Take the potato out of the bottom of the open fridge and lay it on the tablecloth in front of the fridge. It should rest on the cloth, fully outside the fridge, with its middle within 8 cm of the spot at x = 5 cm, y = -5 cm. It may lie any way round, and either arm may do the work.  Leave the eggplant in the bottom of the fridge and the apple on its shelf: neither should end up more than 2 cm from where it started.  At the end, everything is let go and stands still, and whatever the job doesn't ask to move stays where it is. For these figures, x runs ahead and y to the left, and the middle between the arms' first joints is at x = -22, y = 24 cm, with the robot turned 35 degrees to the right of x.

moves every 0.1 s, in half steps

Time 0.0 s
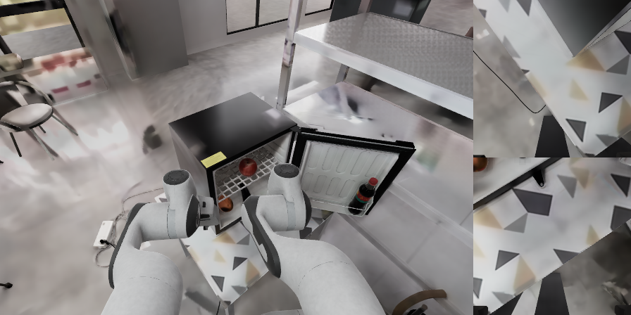C546 R535695361500600500600500508078e543609246 L462695356501600499600499507079e468610241

R494512512508496501500
R490524523517492505500
R482542538526484507500
R476558543530478509500
R469570548534472511500
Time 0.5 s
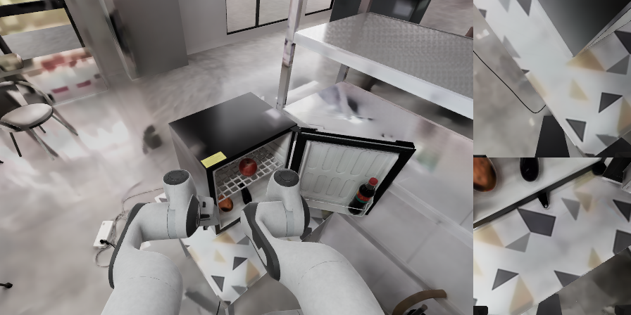C546 R533698367498599515599500515078e544609248 L462695356501600499600499507078e468610241

R467574552536470512500
R467576555536468512500
R467576555534468511500
R471572554530468509500
R473570553529468507500
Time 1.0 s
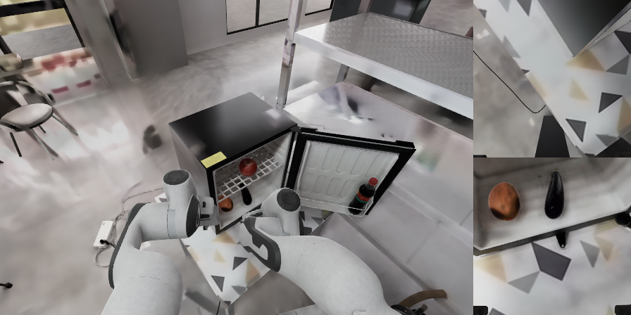C546 R528708377486591538594500534078e549606260 L462695356501600499600499507078e468610241

R474568554528466506500
R474568554529466505500
R474566554530464502500
R474564557532462502500e607536671
R474560560532458502500e619554666
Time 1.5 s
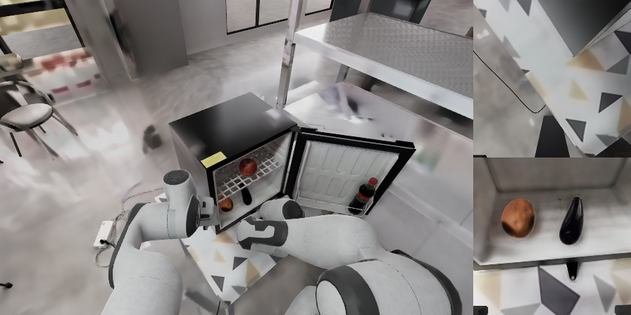C546 R524716385473583550586497551078e562606281 L462695356501600499600499507078e468610241

R473562563534456504500e630574665
R471566562535450505500e645596663
R462568559536444510500e663620654
R457572552536438512500e679642639
R454576548532436518500e686662622
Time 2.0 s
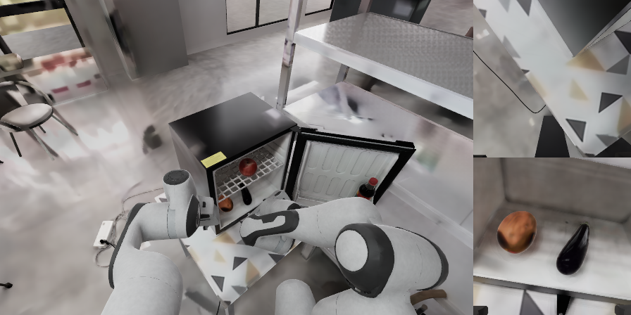C546 R522722395463574557571483568078e577615300 L462695356501600499600499507078e468610241

R454572542528438521500e680672596
R457556540526446526500
R461538541523450525500
R466528543522452524500
R468524544520454522500
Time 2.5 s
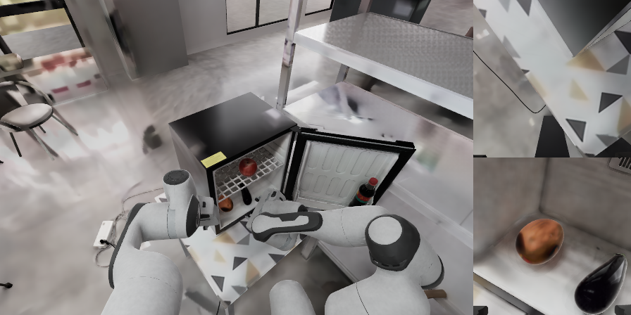C546 R516732401439562549547478586078e600639311 L462695356501600499600499507078e468610241

R473522543520454522500
R481514531515468519500
R484512525515468519500
R485512523515470519500
R485510520514470517500
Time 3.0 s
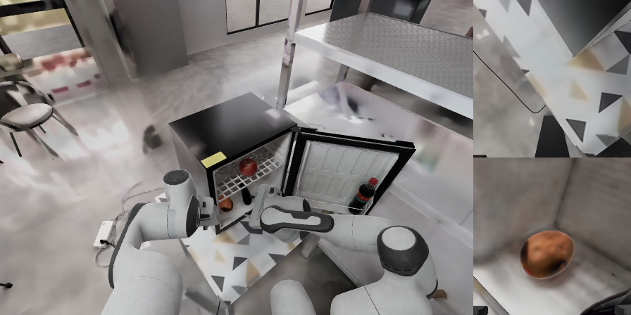C546 R513735406425554539529474592078e610657312 L462695356501600499600499507078e468610241

R486510521512472518500
R488510520511472517500
R488508520511472517500
R490506516510478515500
R490502516510482515500
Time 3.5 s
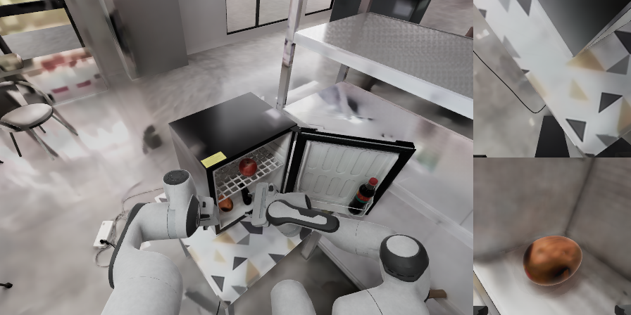C546 R511737409417548528516472595078e614669311 L462695356501600499600499507078e468610241

R490500513510482515500
R491496508507486512500
R493494508506492511500
R495492504506494508500
R496492501505496506500
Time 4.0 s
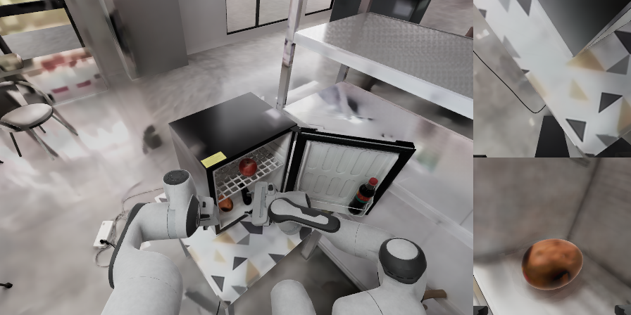C546 R511738410414545525513471595078e615675311 L462695356501600499600499507078e468610241

R497492500504496505500
R497492500504496505500
R498492501504496505500
R498496501
hold
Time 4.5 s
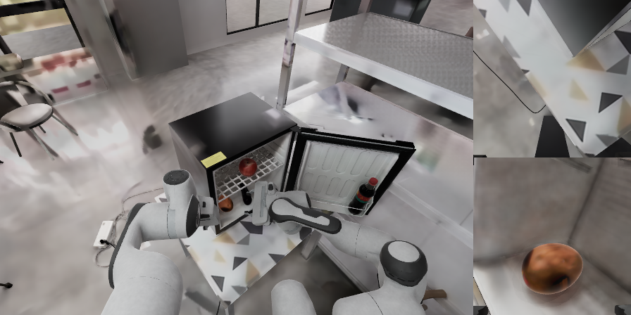C546 R510737410413543524511469595078e616677310 L462695356501600499600499507078e468610241

hold
hold
hold
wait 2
R494512499
R489520499501500494500
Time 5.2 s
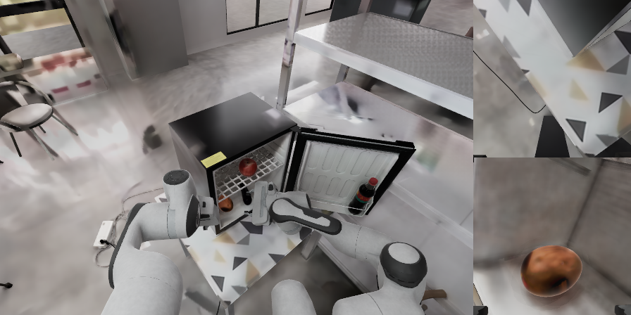C546 R510737410412542524512469594078e616679311 L462695356501600499600499507078e468610241

R470536501502502490500
R454550504504502486500
R441556509506504482500
R434554514506504479500
R437544517505504478500
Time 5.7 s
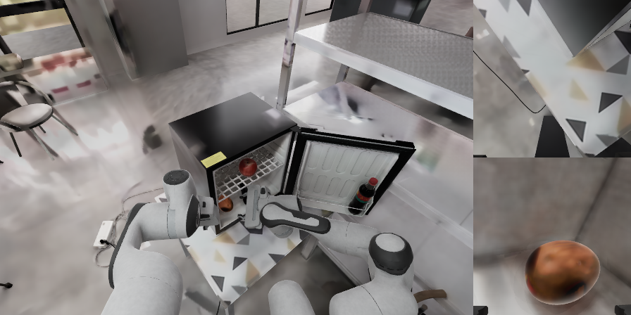C546 R501744410414544525510466594078e612679318 L462695356501600499600499507078e468610241

R445534518504504476500
R454522519502504478500
R460514517502504480500
R466508515501506482500
R469506512500506484500
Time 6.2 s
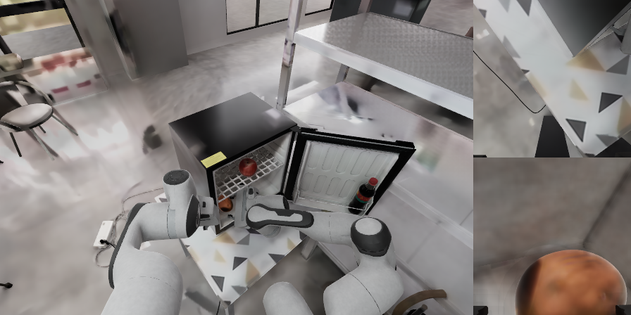C546 R490747412416547526508463593078e604677330 L462695356501600499600499507078e468610241

R470504511499506486500
R472504510498506488500
R485504510498506488500
R488504510497506490500
R490504510497508490500
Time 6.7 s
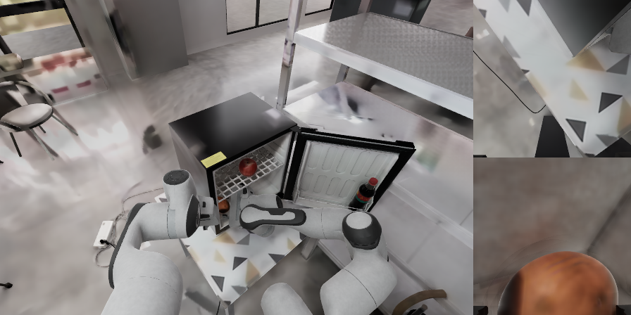C546 R484747412416548526507463593078e600676334 L462695356501600499600499507078e468610241

R495504509497508490500
R492504509497508490500
R489502509498506488500
R495502509498506488500
R495502509498508488500
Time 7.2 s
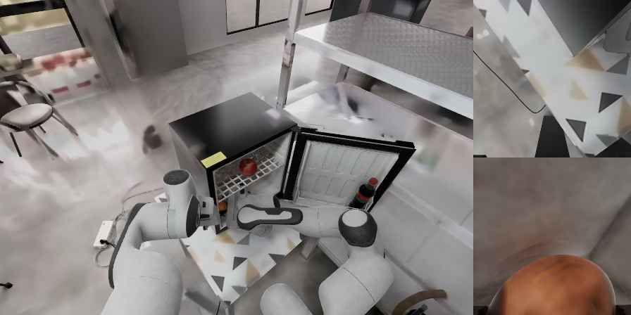C546 R481748413416548525507463593078e598676336 L462695356501600499600499507078e468610241

R498502510497508490500
R499502508497508490500
R499502508497508490500
R502502509497508490500
R505500509497508490500
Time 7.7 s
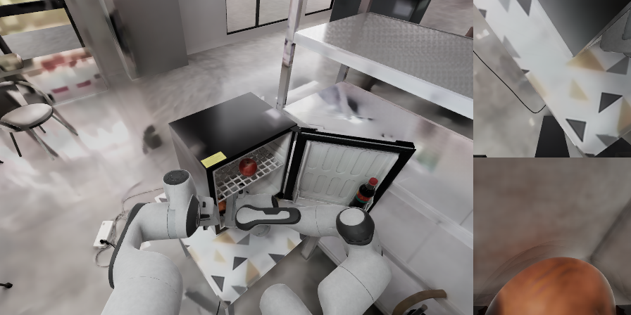C546 R479748413416548526507463593078e596676338 L462695356501600499600499507078e468610241

R506500508497508490500
R508500509498508491500
R509500508500508490500
R508500507500506490500
R507496505500504490500
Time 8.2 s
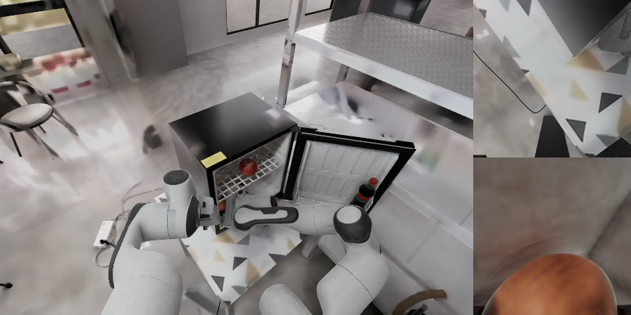C546 R479748414418550528509464593078e595674339 L462695356501600499600499507078e468610241

R508494504501500492500
R508494501501500494460
R509498498502500499460
R505502496500500500460
R499502493500498503460
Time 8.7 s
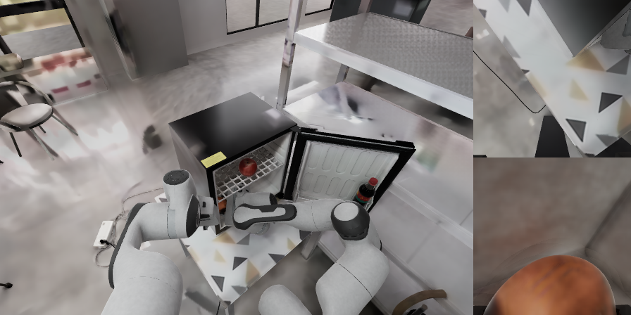C546 R480748415420554528508463593072e593669340 L462695356501600499600499507078e468610241

R498500494500498503460
R497498497
R497498497
hold
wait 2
R505492496
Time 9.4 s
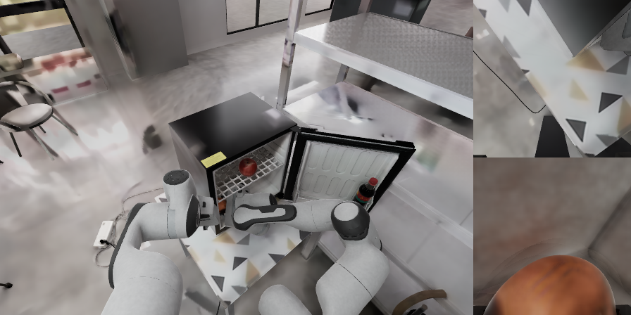C546 R480748414420554528508463593072e593669339 L462695356501600499600499507078e468610241

R509486492
R524478478
R535470464
R551470449
R564472436
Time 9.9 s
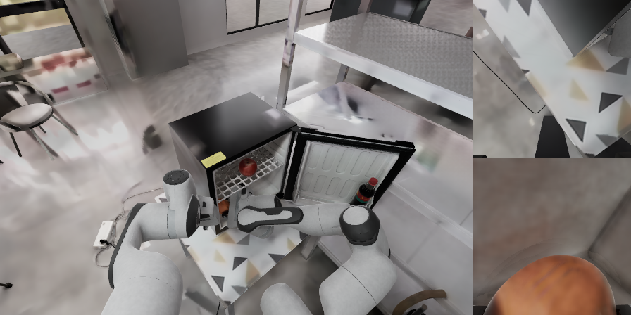C546 R485745409419551528510464593072e598669334 L462695356501600499600499507078e468610241

R562478440
R565482434502496496490
R566486432503496495490
R559488437502496493490
R563492431501496492490
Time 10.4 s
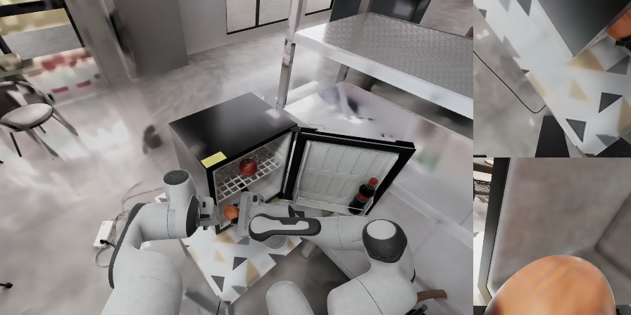C546 R496742398418550529511465593072e609667320 L462695356501600499600499507078e468610241

R566494429498496491490
R563496434498496491490
R566502432498496491490
R569508429498496491490
R559508439498496491490
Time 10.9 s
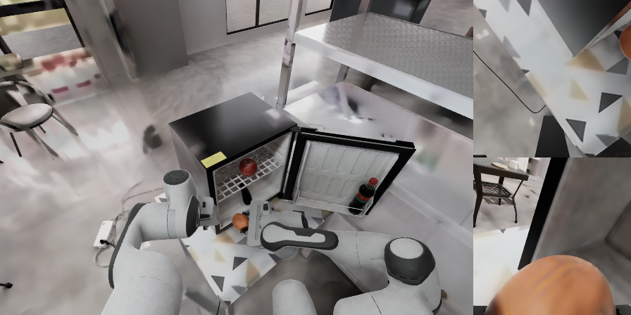C546 R507742386418551528511467594072e616665305 L462695356501600499600499507078e468610241

R559520437495496491490
R561532435495496491490
R558550438495496491490
R554560443497498490490
R537548460498498491490
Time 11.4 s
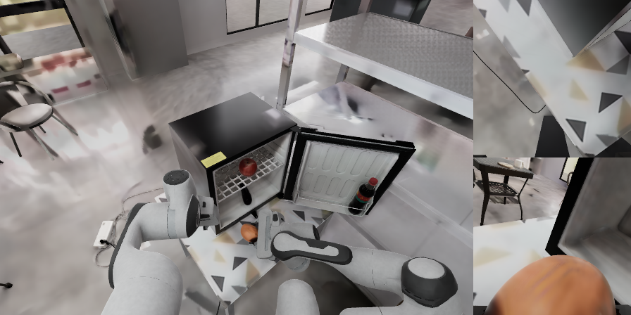C546 R516747376419552526511470595072e619665292 L462695356501600499600499507078e468610241

R526550471498496491490
R521548481498496491490
R517544486499496493490
R515544490499496493490e503516507
R512542496502496493490
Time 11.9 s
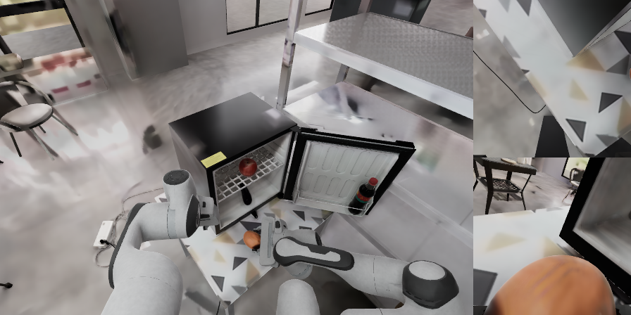C546 R518754371419554525510470595072e620666290 L462695356501600499600499507078e468610241

R510540502501498494490
R506534508
R504532512
R501532514
R500530516
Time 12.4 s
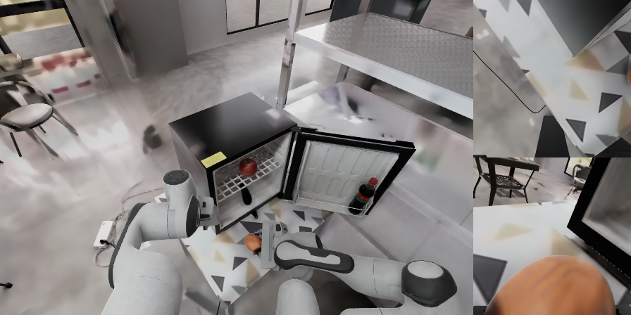C546 R520757370420555524509471595072e620667290 L462695356501600499600499507078e468610241

R498528517
R499528518
R499526518
R499524518
R498522517
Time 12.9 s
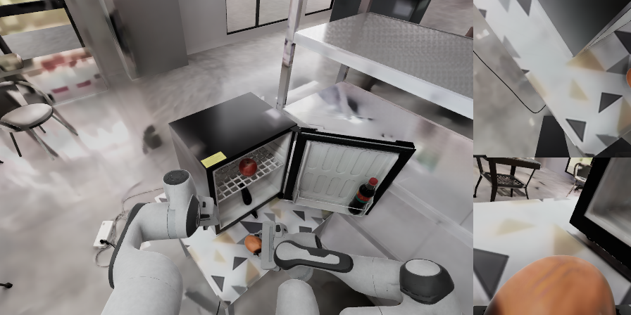C546 R520759370420556523508472596072e620668291 L462695356501600499600499507078e468610241

R498518517
R498518517
R498516517
R498516517
R498514517
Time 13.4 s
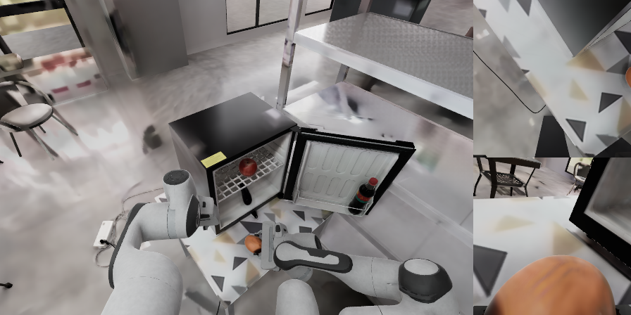C546 R520761371420556524508471595072e620669292 L462695356501600499600499507078e468610241

R497510513
R498504510
R500500503
hold
R503496497
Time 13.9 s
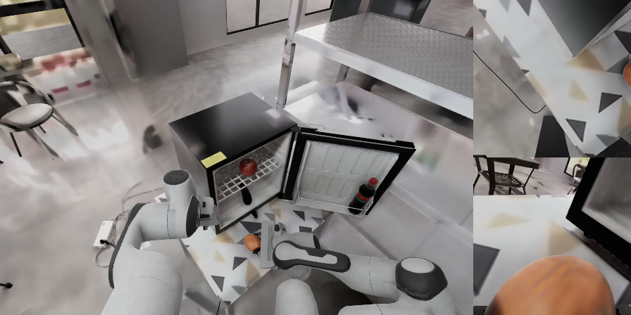C546 R519762372420555525509470595072e620672294 L462695356501600499600499507078e468610241

R503498497
R503498497
R503498497
R502498496
R502498496
R502498496
R502498496499498498514
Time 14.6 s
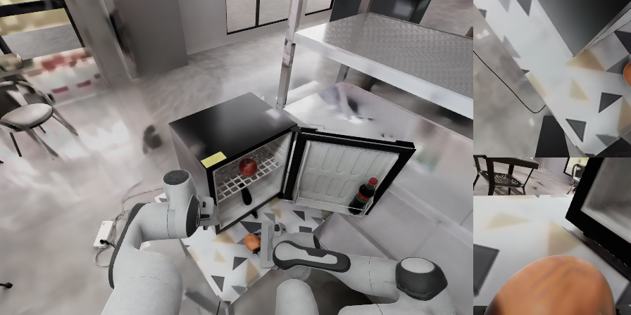C546 R519762372420555525509470595072e620672294 L462695356501600499600499507078e468610241

R502498496499498498506
R502498496499498498506
R502498496
R502498496
R502498496
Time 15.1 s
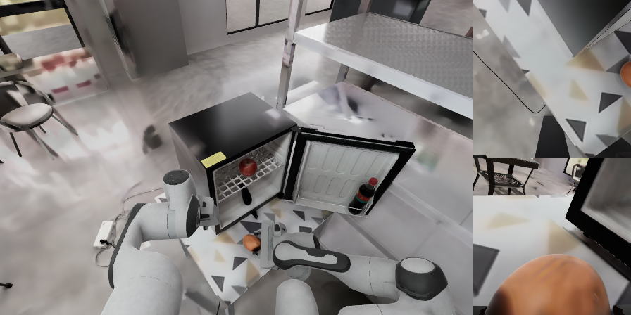C546 R519762372420555525509470595076e620672293 L462695356501600499600499507078e468610241

R502498496
R505500496
R507502497
R515504496
R520506496
R522506498
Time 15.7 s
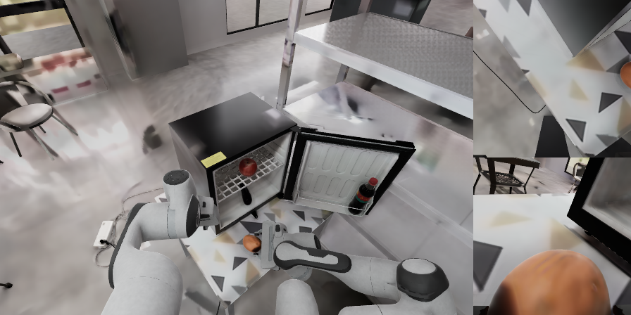C546 R520762372420555524509471595076e621671292 L462695356501600499600499507078e468610241

R524504498
R523504500
R523504500
R517502502
R513502503
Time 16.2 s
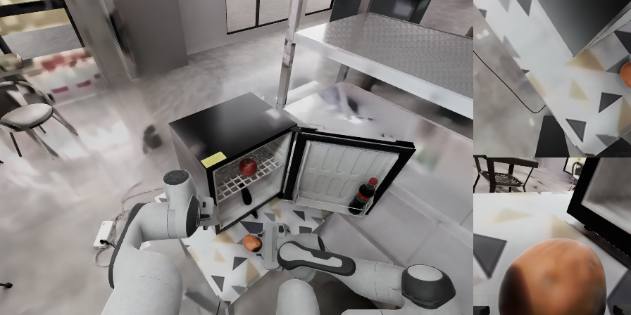C546 R524763371420556524510472596076e621671289 L462695356501600499600499507078e468610241

R508502504
R505504503
R504504505504496499500
R504504505
R504504505
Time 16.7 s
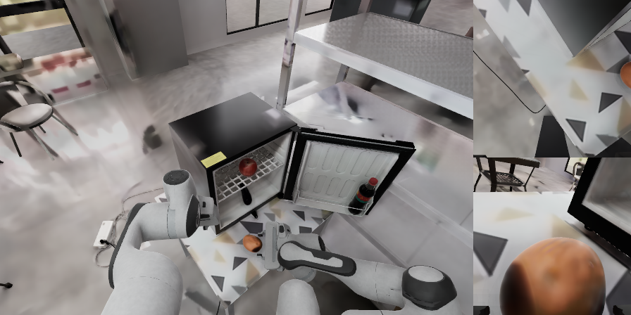C546 R524763371420556524508471595076e621671288 L462695356501600499600499507078e468610241

R504502505
R503502503
hold
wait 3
R502492499
R505484496
